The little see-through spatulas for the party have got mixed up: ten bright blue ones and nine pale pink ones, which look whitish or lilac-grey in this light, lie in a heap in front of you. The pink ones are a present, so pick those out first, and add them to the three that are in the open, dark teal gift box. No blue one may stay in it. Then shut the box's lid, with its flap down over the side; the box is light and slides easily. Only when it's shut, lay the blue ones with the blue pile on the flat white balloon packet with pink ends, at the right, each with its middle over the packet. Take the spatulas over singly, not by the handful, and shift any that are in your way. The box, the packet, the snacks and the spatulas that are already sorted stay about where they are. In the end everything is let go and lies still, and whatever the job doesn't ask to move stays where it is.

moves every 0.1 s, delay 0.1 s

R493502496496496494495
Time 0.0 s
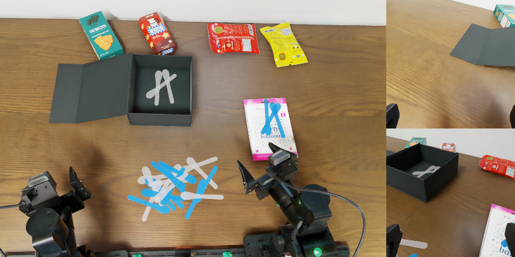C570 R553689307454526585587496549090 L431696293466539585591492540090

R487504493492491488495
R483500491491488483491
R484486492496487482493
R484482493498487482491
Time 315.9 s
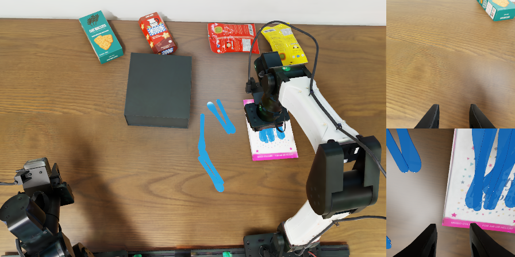C570 R561708330501600495597500525028 L429695298480546586597499523025

R465492479503492501500
R465493479503493501500
R465493480504493501500
R465493481504493502500
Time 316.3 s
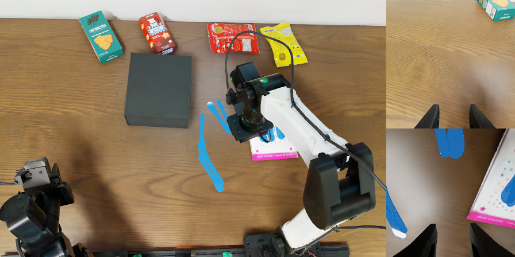C570 R550708323502600495593500537028 L429695298480546586597499523025

R465493480504494502500
R465493480503494502500
R465493479503493502500
R467497482503494502500
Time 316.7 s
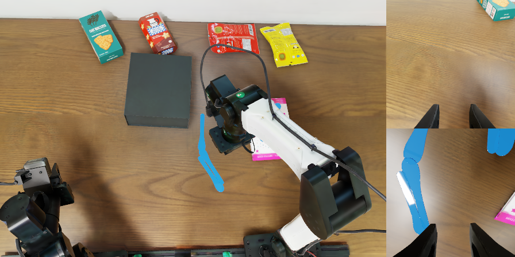C570 R539709316503600495589500546028 L429695298480546586597499523025

R472499484503495502500
R478500487503497502500
R489504490
R496506492
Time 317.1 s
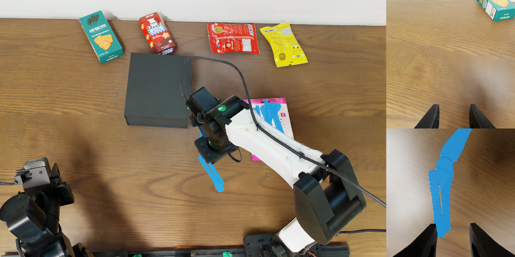C570 R531711311502600497585500553028 L429695298480546586597499523025

R500506493
R499503494
R498501495
R498500496
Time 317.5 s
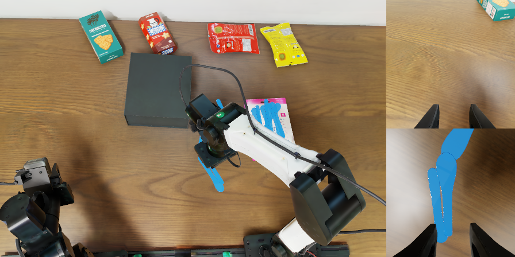C570 R532715309502600497585500552028 L429695298480546586597499523025

R497500496
R497500496
R497498497
R496495498
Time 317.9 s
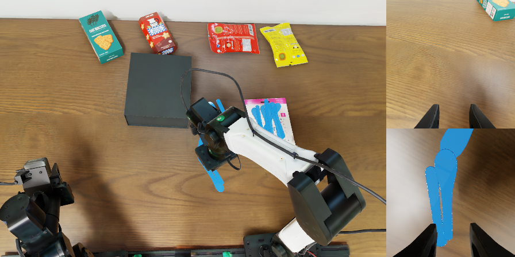C570 R532718308502600497585500552028 L429695298480546586597499523025

R496493499
R495493499
R495493499
R495492500
R496493500
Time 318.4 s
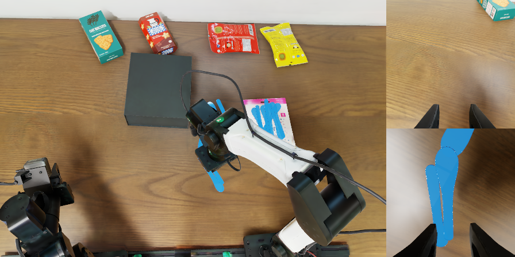C570 R532718308502600497585500552028 L429695298480546586597499523025

R498494501
R499497500
hold
hold
